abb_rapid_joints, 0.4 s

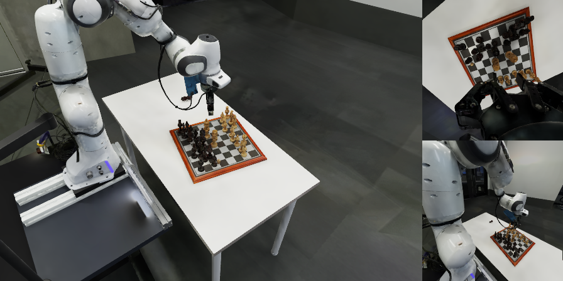R joints -6 5 -5 -139 3 146 18, 492 -93 236, 4 2 -100, 54 84 4, 48. Camera -105 -906 1013, 43 58 -69, 80 -59 0
MoveAbsJ [-6.4,4.7,-4.6,-138.6,3.5,145.7,18.4], vmax, fine, tool0;
g_MoveTo 48.1;

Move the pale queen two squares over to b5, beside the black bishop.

MoveAbsJ [-6.4,16.0,-5.5,-135.3,3.8,151.6,25.8], vmax, fine, tool0;
g_MoveTo 48.8;
